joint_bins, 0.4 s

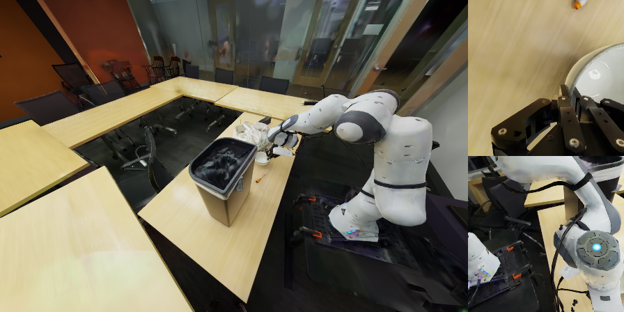R joints -14 30 -26 -125 58 151 -13, 448 -365 54, 28 7 -96, 93 24 28, 5. Camera 512 407 828, 20 -67 -71, -96 -27 -2

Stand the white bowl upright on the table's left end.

152 87 128 80 119 148 131 1
